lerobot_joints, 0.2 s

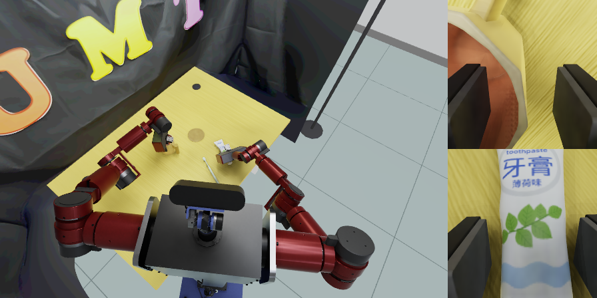R joints 154 -114 28 18 -139 41 14, 548 -9 28, 50 35 -79, 51 -86 -6, 44. L joints -137 -87 137 -68 -36 99 43, 516 314 95, 0 -2 -100, -100 -9 0, 34. Camera -141 -43 1209, 52 3 -85, 10 -99 2
{"right_j1.pos": 154.2, "right_j2.pos": -114.4, "right_j3.pos": 28.0, "right_j4.pos": 17.9, "right_j5.pos": -138.5, "right_j6.pos": 41.2, "right_j7.pos": 13.9, "right_grip.pos": 57, "left_j1.pos": -137.1, "left_j2.pos": -86.6, "left_j3.pos": 137.2, "left_j4.pos": -67.6, "left_j5.pos": -35.9, "left_j6.pos": 99.1, "left_j7.pos": 43.2, "left_grip.pos": 43}

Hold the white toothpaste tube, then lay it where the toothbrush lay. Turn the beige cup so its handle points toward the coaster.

{"right_j1.pos": 154.4, "right_j2.pos": -115.1, "right_j3.pos": 28.3, "right_j4.pos": 16.1, "right_j5.pos": -138.0, "right_j6.pos": 40.3, "right_j7.pos": 12.8, "right_grip.pos": 56, "left_j1.pos": -137.0, "left_j2.pos": -86.7, "left_j3.pos": 137.3, "left_j4.pos": -67.3, "left_j5.pos": -35.8, "left_j6.pos": 98.9, "left_j7.pos": 43.2, "left_grip.pos": 41}
